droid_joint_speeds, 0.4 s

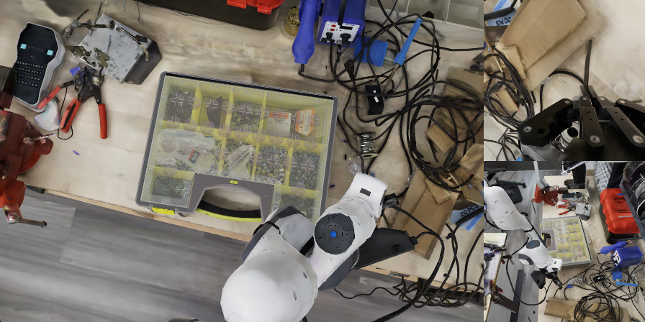R joints 29 34 -36 -135 26 187 -60, 575 -183 62, 35 -38 -85, -47 72 -52, 6. Camera 359 89 1247, 20 5 -98, 23 -97 0

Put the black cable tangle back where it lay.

[0.07, 0.21, -0.02, 0.01, 0.01, 0.30, 0.11, 1.00]
